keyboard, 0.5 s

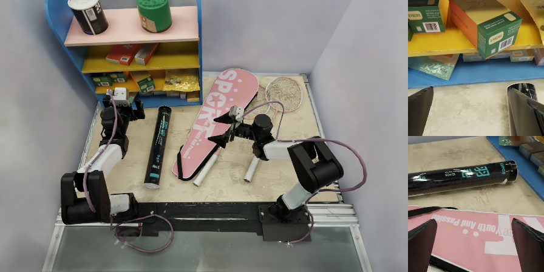R 37 786 472, -96 1 27, 27 -2 96, 85. L -309 753 576, 1 13 99, 100 0 -1, 85. Camera 954, 0 87 49, 100 0 0

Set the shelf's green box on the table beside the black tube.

L> d39 f3 w37 q15
